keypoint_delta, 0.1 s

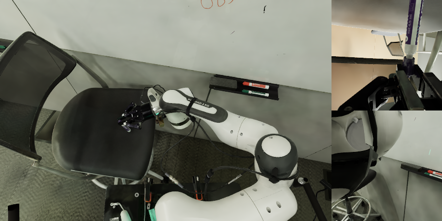R -202 914 411, -92 31 -22, 25 5 -97, 17. Camera 1009, 0 89 45, 100 0 0

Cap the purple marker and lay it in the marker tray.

R499505503504499485496497516
